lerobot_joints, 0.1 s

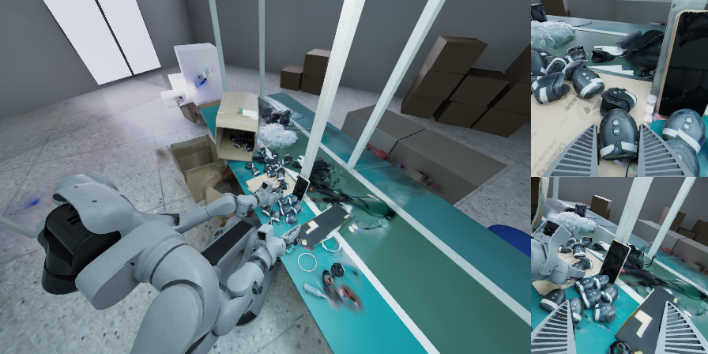R joints -156 5 4 -166 -21 -23 16, 356 -255 186, 92 1 -40, 14 -94 31, 119. L joints 77 -4 40 -96 -23 41 41, 608 -104 35, 83 -15 -53, -17 -99 2, 55. Camera -2 -358 871, 59 33 -73, 50 -87 1
{"right_j1.pos": -156.3, "right_j2.pos": 5.2, "right_j3.pos": 4.4, "right_j4.pos": -166.3, "right_j5.pos": -21.4, "right_j6.pos": -23.3, "right_j7.pos": 16.3, "right_grip.pos": 99, "left_j1.pos": 77.2, "left_j2.pos": -4.5, "left_j3.pos": 39.6, "left_j4.pos": -96.4, "left_j5.pos": -22.8, "left_j6.pos": 40.6, "left_j7.pos": 40.6, "left_grip.pos": 45}

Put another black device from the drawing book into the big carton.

{"right_j1.pos": -156.3, "right_j2.pos": 5.2, "right_j3.pos": 4.4, "right_j4.pos": -166.3, "right_j5.pos": -21.4, "right_j6.pos": -23.3, "right_j7.pos": 16.3, "right_grip.pos": 99, "left_j1.pos": 77.1, "left_j2.pos": -4.5, "left_j3.pos": 39.7, "left_j4.pos": -96.2, "left_j5.pos": -22.9, "left_j6.pos": 40.6, "left_j7.pos": 40.8, "left_grip.pos": 41}
